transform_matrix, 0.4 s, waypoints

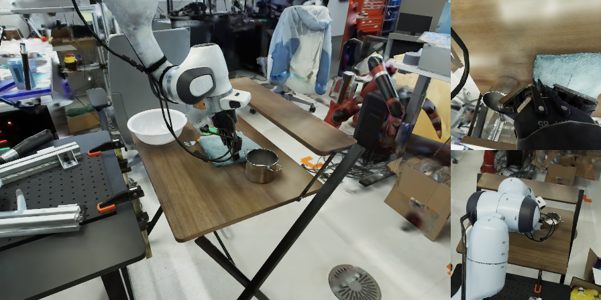R 671 -30 29, 20 -15 -97, 5 99 -14, 9. Camera 324 -695 520, 36 77 -53, 90 -43 0
matrix: -0.978 0.051 0.204 0.671 0.020 0.988 -0.150 -0.030 -0.209 -0.143 -0.967 0.029; gripper: 0.009

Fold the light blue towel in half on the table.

matrix: -0.979 0.030 0.204 0.669 -0.001 0.989 -0.148 -0.030 -0.206 -0.145 -0.968 0.028; gripper: 0.000
